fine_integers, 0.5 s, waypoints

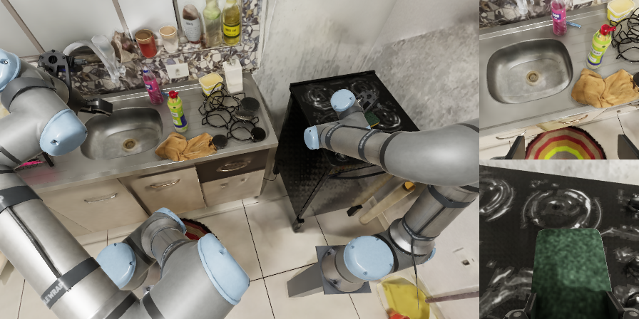R 572 -537 180, 29 -60 -75, -90 -44 1, 65. L 369 415 490, 48 1 -88, -1 -100 -2, 87. Camera -128 30 1039, 52 -3 -85, -3 -100 2
57220,-53701,17990,22243,-13880,8422,6539,36893,41467,48961,-30277,277,-7735,8743

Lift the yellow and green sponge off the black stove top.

57302,-53405,18290,22313,-13816,8496,2448,38160,41159,47076,-30670,3993,-6873,8745
